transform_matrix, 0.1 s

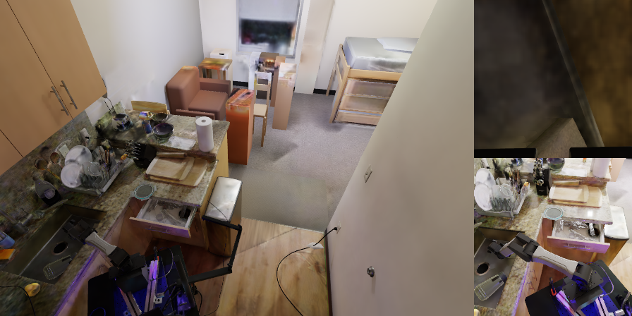R 522 261 -130, 73 -19 -66, 38 -68 62, 0. Camera -786 -352 1499, 67 -29 -68, -40 -92 0
matrix: 0.567 0.381 0.731 0.522 0.705 -0.684 -0.190 0.261 0.427 0.623 -0.656 -0.130; gripper: 0.000

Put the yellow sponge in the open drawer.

matrix: 0.541 0.342 0.768 0.534 0.685 -0.709 -0.167 0.278 0.487 0.616 -0.619 -0.094
